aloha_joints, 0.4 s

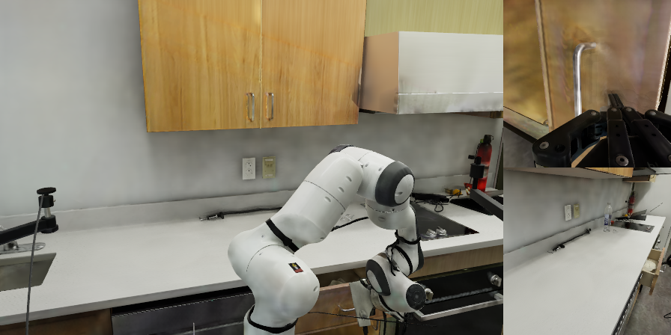R joints -71 45 11 -119 99 135 -71, 417 -423 112, 84 8 -54, 53 6 84, 0. Camera -676 157 890, 96 -17 -24, -17 -98 0
[-1.245, 0.777, 0.200, -2.069, 1.721, 2.348, -1.247, 0.00]

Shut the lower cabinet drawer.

[-1.138, 0.837, 0.246, -1.956, 1.776, 2.458, -1.185, 0.00]
